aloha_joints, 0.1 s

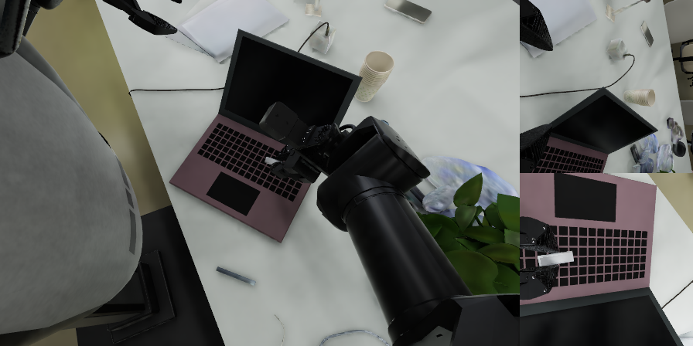R joints -83 -23 113 -92 -28 10 42, 356 77 83, -21 47 -86, 78 61 15, 15. L joints 33 7 60 -141 0 44 -76, 264 442 225, 75 -30 -59, -37 -93 0, 92. Camera 205 -188 706, 15 37 -92, 93 -37 0
[0.580, 0.118, 1.042, -2.453, 0.001, 0.774, -1.333, 1.00, -1.454, -0.402, 1.972, -1.605, -0.495, 0.174, 0.725, 0.17]

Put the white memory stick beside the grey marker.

[0.580, 0.118, 1.042, -2.453, 0.001, 0.774, -1.333, 1.00, -1.455, -0.406, 1.973, -1.607, -0.495, 0.172, 0.727, 0.00]
